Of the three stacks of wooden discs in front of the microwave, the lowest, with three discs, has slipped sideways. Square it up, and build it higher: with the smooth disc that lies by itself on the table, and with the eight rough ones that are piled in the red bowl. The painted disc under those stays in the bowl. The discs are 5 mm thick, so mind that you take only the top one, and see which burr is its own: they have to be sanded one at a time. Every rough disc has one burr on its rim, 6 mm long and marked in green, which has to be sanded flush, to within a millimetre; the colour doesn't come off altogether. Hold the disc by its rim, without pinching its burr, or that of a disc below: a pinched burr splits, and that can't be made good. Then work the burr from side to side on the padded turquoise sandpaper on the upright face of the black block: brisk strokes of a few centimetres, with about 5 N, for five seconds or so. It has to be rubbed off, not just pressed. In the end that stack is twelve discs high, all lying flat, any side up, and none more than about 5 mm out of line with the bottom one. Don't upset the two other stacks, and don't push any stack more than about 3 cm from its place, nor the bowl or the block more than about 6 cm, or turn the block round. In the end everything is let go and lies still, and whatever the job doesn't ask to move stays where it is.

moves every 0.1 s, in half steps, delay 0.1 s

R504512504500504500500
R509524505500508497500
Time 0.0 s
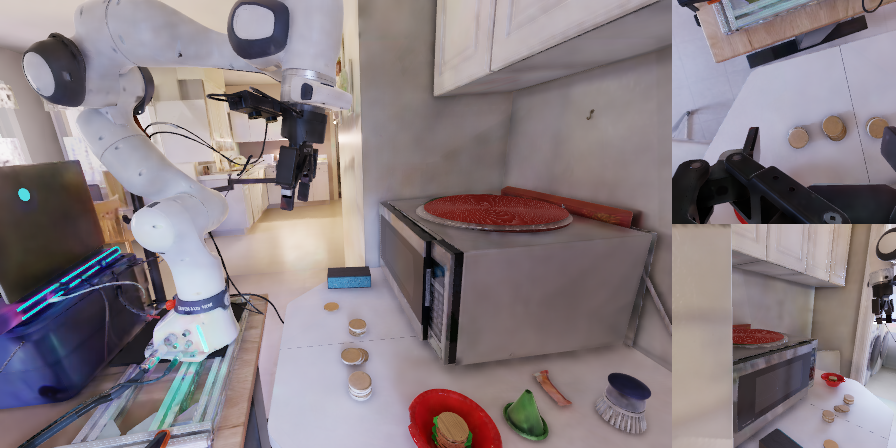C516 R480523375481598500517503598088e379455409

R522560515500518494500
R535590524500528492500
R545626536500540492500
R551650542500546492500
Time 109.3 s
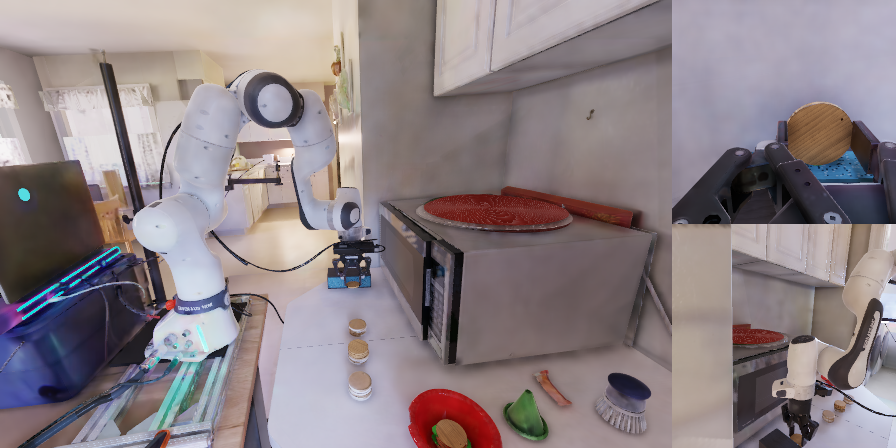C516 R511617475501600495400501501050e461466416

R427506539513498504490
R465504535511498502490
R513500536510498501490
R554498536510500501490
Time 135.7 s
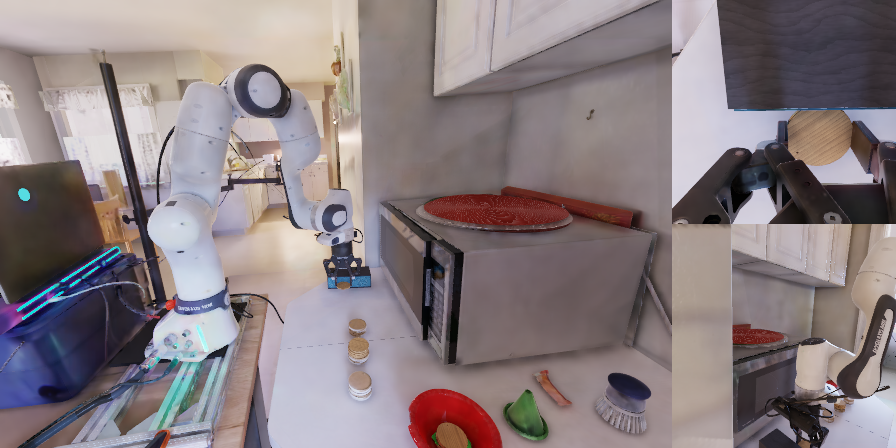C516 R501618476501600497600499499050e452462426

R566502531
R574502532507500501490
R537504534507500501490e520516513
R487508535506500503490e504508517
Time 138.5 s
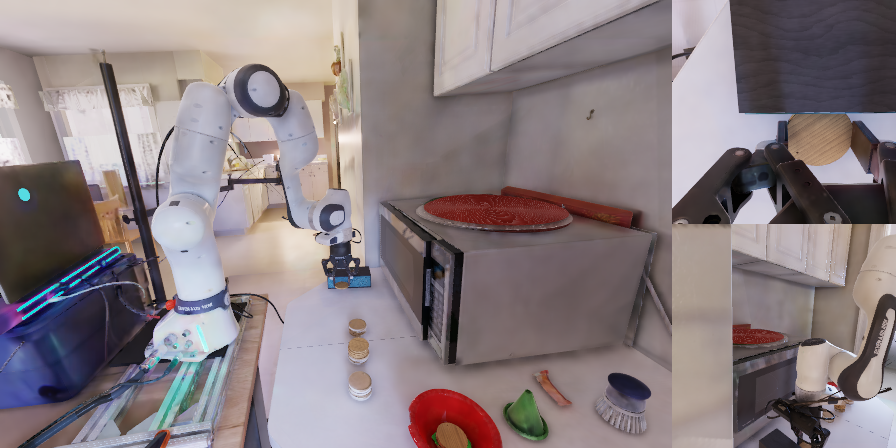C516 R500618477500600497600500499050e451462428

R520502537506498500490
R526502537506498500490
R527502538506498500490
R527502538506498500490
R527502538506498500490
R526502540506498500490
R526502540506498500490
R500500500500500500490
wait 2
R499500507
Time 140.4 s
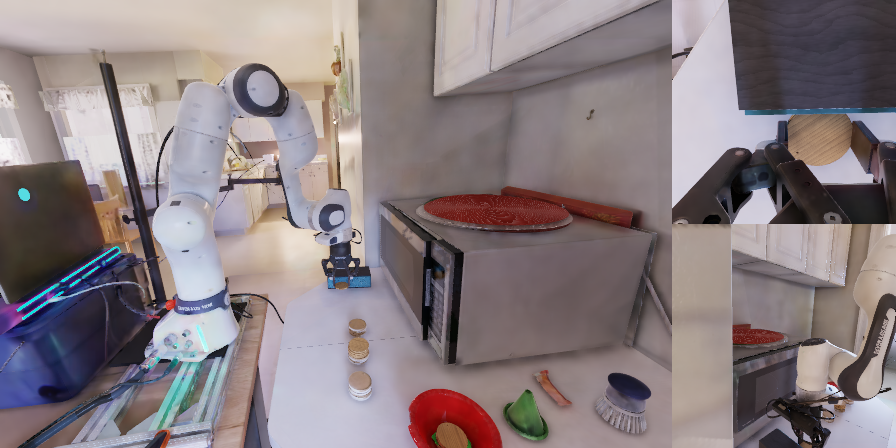C516 R500618476500600496600500498050e450461429

R502500504
R502500504
R502500504
hold
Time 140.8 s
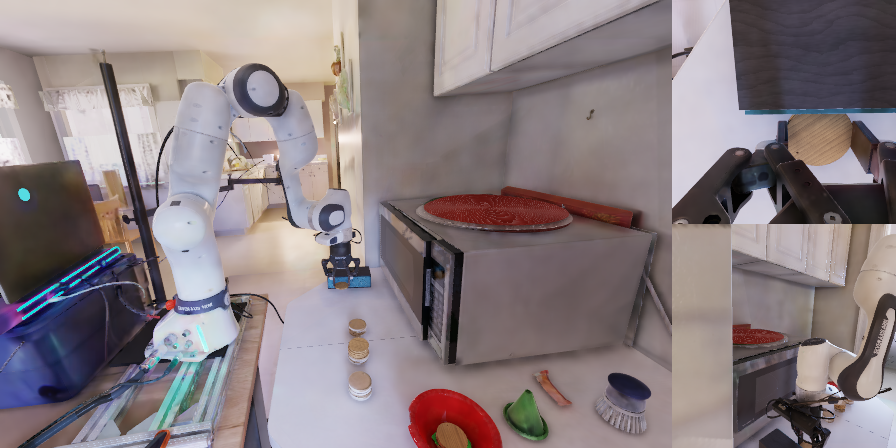C516 R500618476500600497600500498050e450461429

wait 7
R501500487503500500490
R502500474508500500490
R505496429508492500490
R509490386506484500490
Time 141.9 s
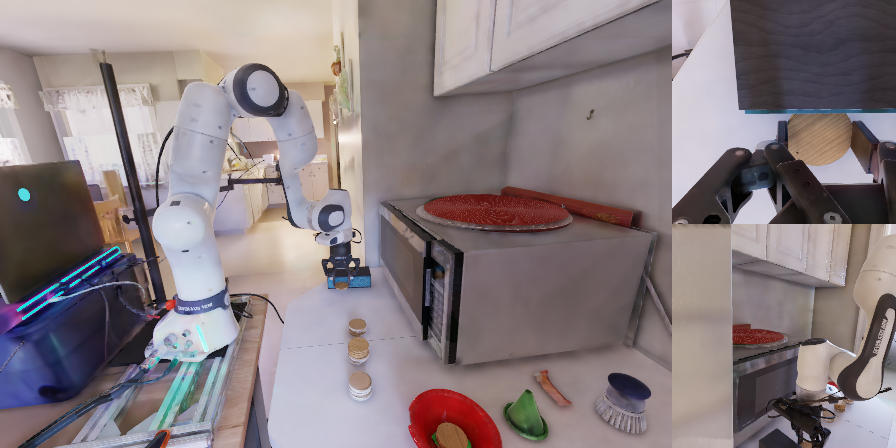C516 R500618476500600499600500500050e450461427

R510480335500474500490
R507472303497468500490
R502466288497462500490
R496462285497460500490
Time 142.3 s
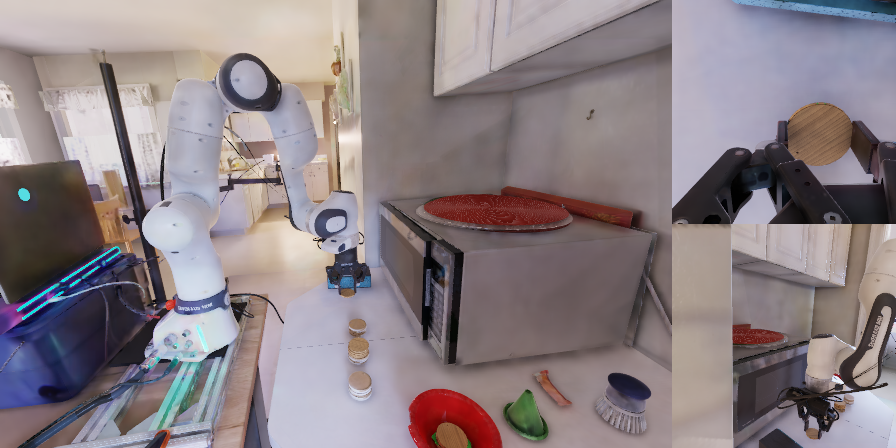C516 R505616457501600502599499513050e449459419

R494462288496458502490
R491464291496458502490
R488466297496458502490
R484468301496460504490
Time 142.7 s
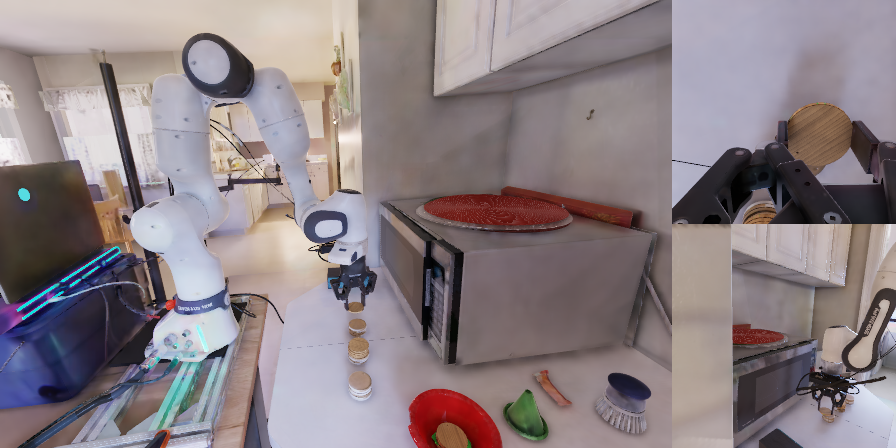C516 R510611427503600502594497533050e442455410

R481476325495464506490
R479484348496470507490
R474506395496478507490
R474524430498484509490
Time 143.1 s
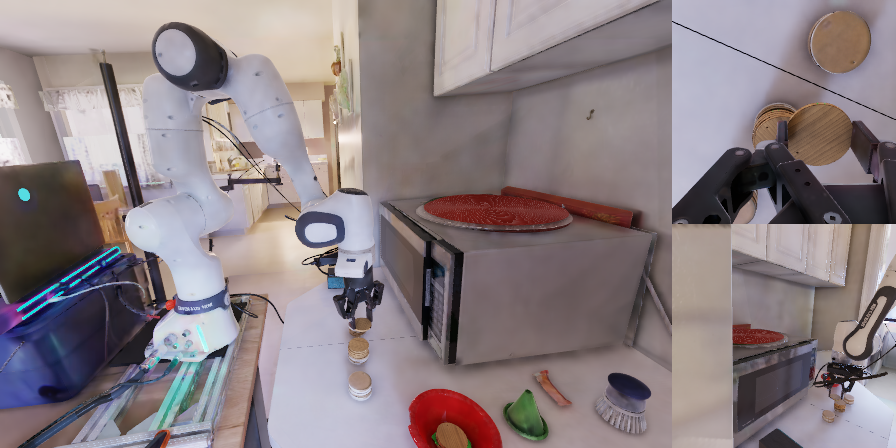C516 R512607403504600501587496550050e438453405

R474534460498490509490
R476542476498494509490
R481542480499496507490
R482540481499500507490
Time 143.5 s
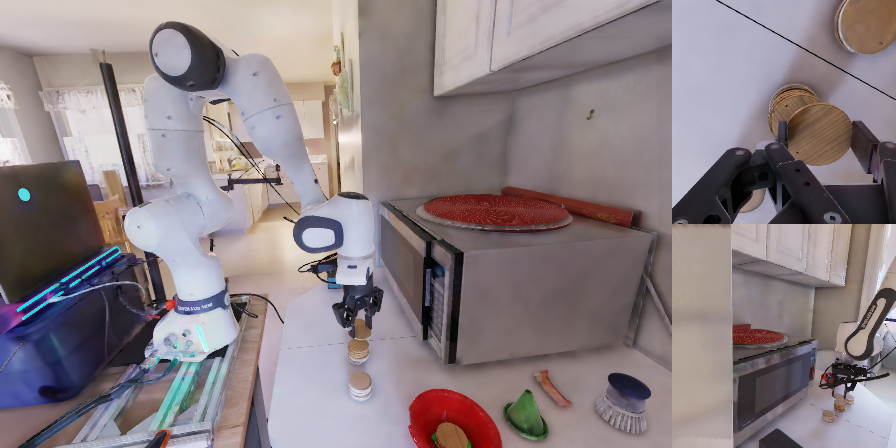C516 R511609399503600501584497555050e439453403

R485534481499500507490
R485528481499502507490
R486522482497502506490
R484518482
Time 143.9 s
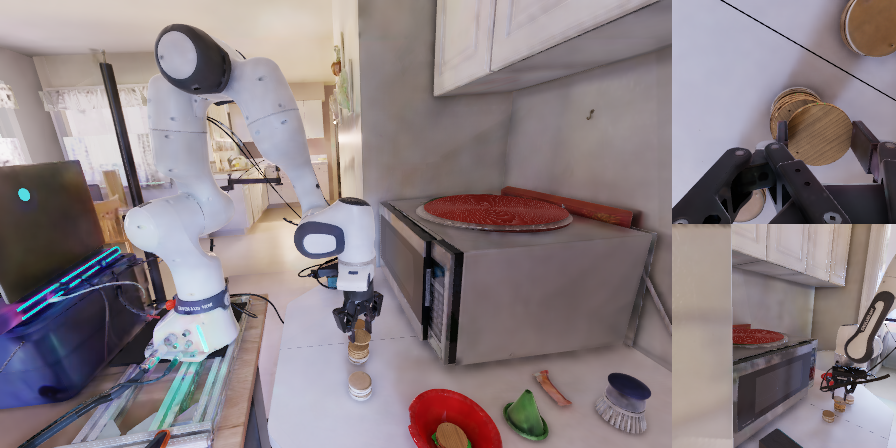C516 R511612398502600501583497555050e442455402

R484516482
R482516484
R482516484
R484514488
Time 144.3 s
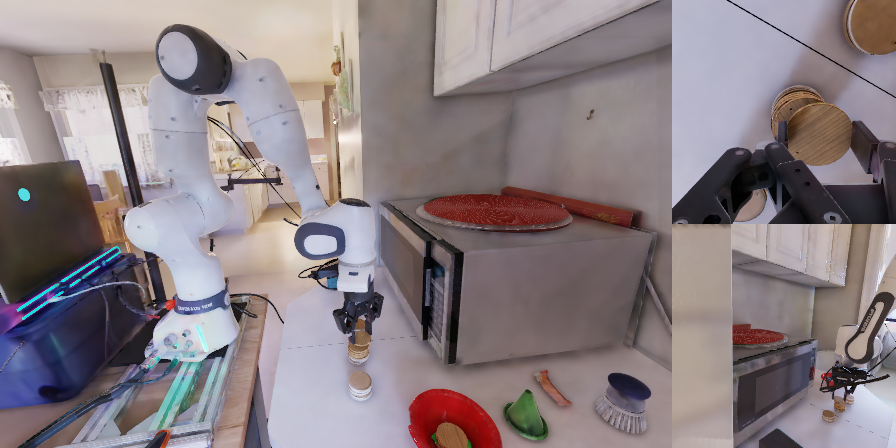C516 R510612398502600500583498555050e442455401

R488510492
R493506496
R497500497
hold
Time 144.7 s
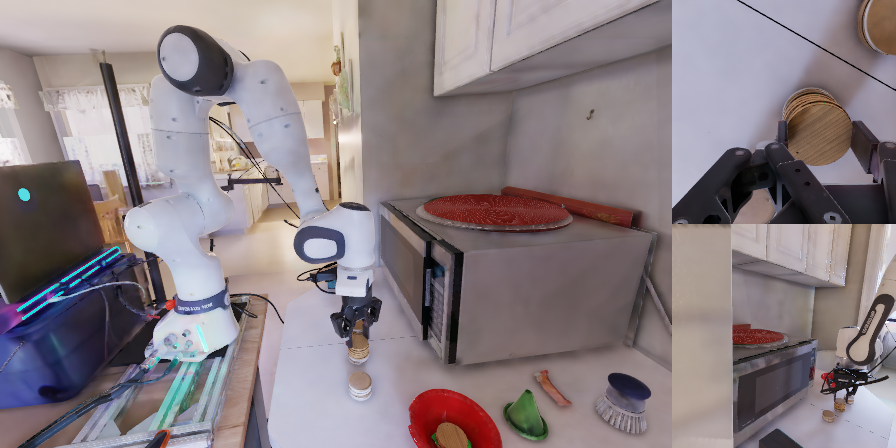C516 R509614396500600500584500555050e443456401

hold
hold
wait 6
R499498501500500500514
R499496501500500500512
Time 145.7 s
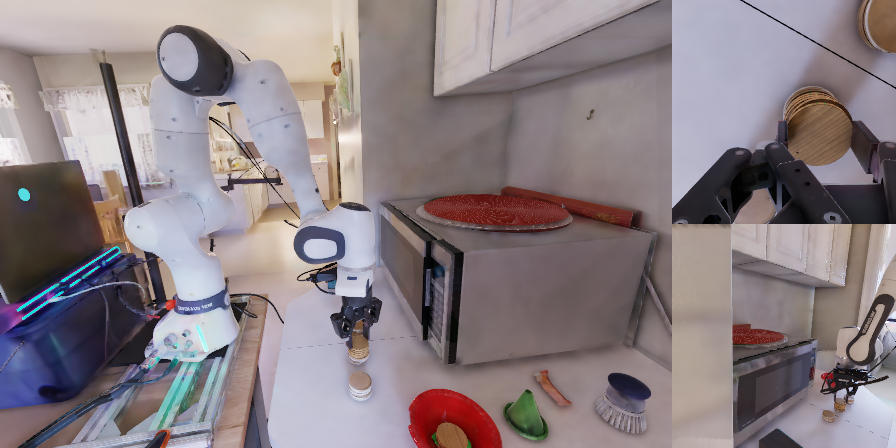C516 R509614396500600500584500554050e443456400

R497496500500500500512
R499496499
R500482497
R498468496500498500500
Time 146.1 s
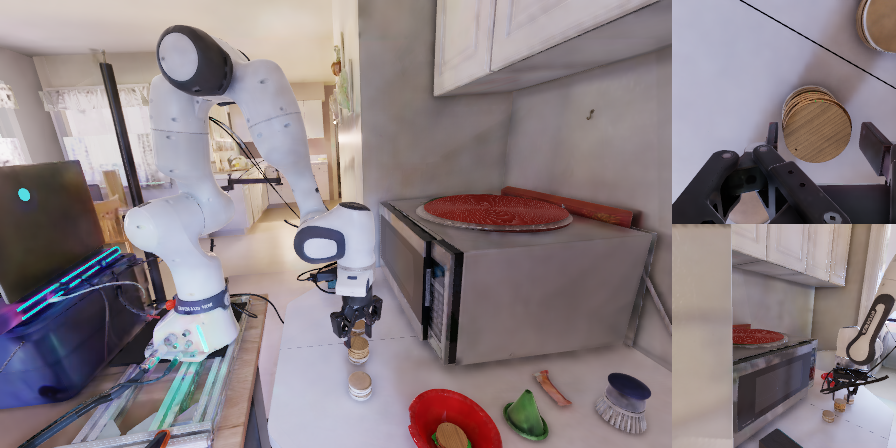C516 R509614396500600500584500554062e443455401

R515460457501488501500
R532454418501480501500
R555466372501470501500
R571484345503466500500
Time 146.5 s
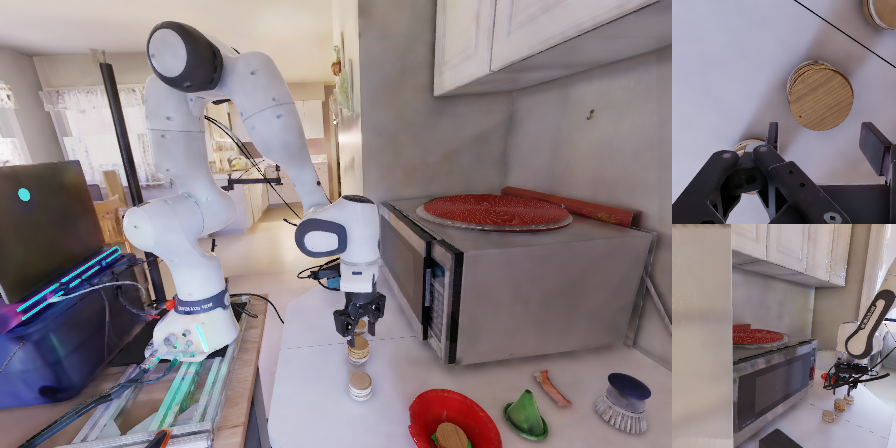C516 R512608389501600499580500560062e440454400

R592502338504462501500
R609518342504460504500
R627530356504460504500
R639538364504460504500
